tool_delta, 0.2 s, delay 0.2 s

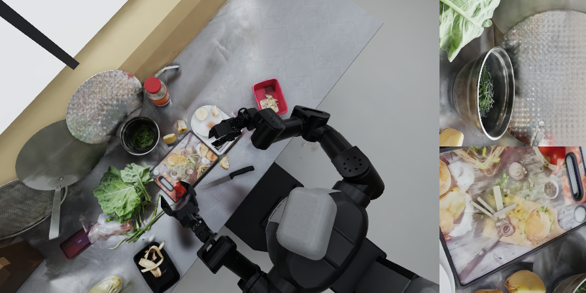R -37 1054 164, -57 80 -20, -43 -7 90, 21. L -219 1047 -43, -63 26 73, 75 0 66, 92. Camera 1191, 0 99 13, 100 0 0

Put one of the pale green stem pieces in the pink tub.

R537495542513493486499
